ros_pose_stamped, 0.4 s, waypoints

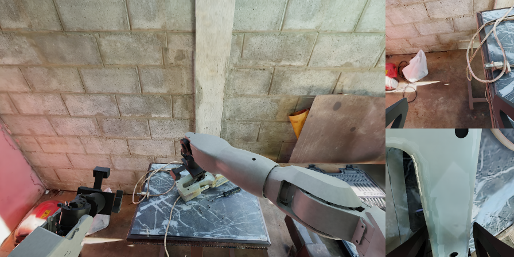R 728 56 43, 13 -7 -99, 84 54 7, 47. L 560 366 139, 76 8 -64, -3 -99 -17, 89. Base. Camera 154 60 708, 82 1 -58, 1 -100 -1
right_pose: {position: {x: 0.7284, y: 0.0561, z: 0.0427}, orientation: {x: 0.478, y: 0.875, z: -0.002, w: 0.075}}
right_gripper: {position: 0.0474}
left_pose: {position: {x: 0.5596, y: 0.3656, z: 0.1394}, orientation: {x: -0.904, y: 0.050, z: -0.418, w: 0.070}}
left_gripper: {position: 0.0893}
base: {forward: 0.0000, left: 0.0000, turn_left: 0.000}

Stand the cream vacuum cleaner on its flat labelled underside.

right_pose: {position: {x: 0.7276, y: 0.0560, z: 0.0407}, orientation: {x: 0.477, y: 0.876, z: -0.003, w: 0.075}}
right_gripper: {position: 0.0448}
left_pose: {position: {x: 0.5595, y: 0.3657, z: 0.1394}, orientation: {x: -0.905, y: 0.050, z: -0.417, w: 0.070}}
left_gripper: {position: 0.0892}
